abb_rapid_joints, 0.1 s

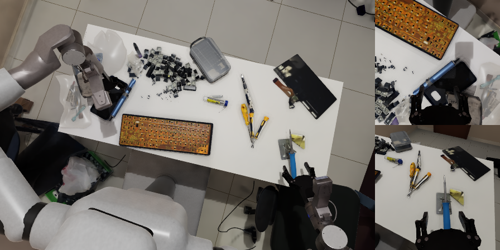R joints -54 30 54 -108 23 15 56, 261 -476 85, 72 30 -62, 39 -92 0, 70. L joints -87 53 104 -86 -14 -26 -80, 370 231 85, -28 -20 -94, -57 82 -1, 70. Camera 238 -92 1024, 9 3 -100, 23 -97 -1
T_ROB_R: MoveAbsJ [-54.4,30.1,53.7,-107.7,23.3,14.5,56.2], vmax, fine, tool0;
T_ROB_R: g_MoveTo 70.2;
T_ROB_L: MoveAbsJ [-87.3,52.8,104.5,-86.2,-13.8,-26.5,-79.6], vmax, fine, tool0;
T_ROB_L: g_MoveTo 70.2;

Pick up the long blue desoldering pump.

T_ROB_L: MoveAbsJ [-91.4,50.6,110.3,-87.4,-11.6,-33.5,-77.7], vmax, fine, tool0;
